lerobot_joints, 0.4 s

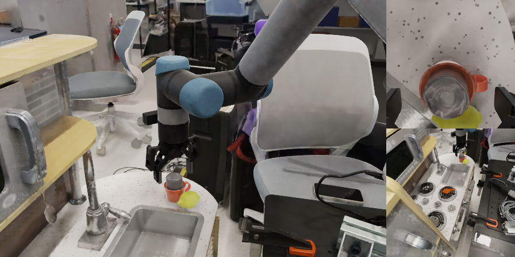R joints -225 -35 86 -141 -90 -3, 586 -400 69, 0 0 -100, -67 -74 -1, 84. Camera 348 299 527, 24 -88 -40, -97 -26 0
{"j1.pos": -225.4, "j2.pos": -35.2, "j3.pos": 85.7, "j4.pos": -140.5, "j5.pos": -89.9, "j6.pos": -3.1, "grip.pos": 99}

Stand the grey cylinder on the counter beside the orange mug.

{"j1.pos": -225.3, "j2.pos": -35.0, "j3.pos": 85.3, "j4.pos": -140.5, "j5.pos": -89.9, "j6.pos": -3.0, "grip.pos": 40}
